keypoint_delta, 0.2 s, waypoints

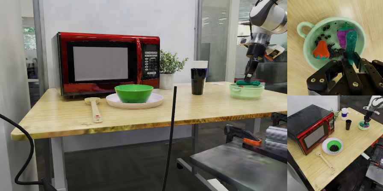R 489 135 1032, -29 94 -20, -23 -27 -94, 21. Camera 219, 0 20 98, 100 0 0

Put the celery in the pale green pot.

R503525519495496490504509529
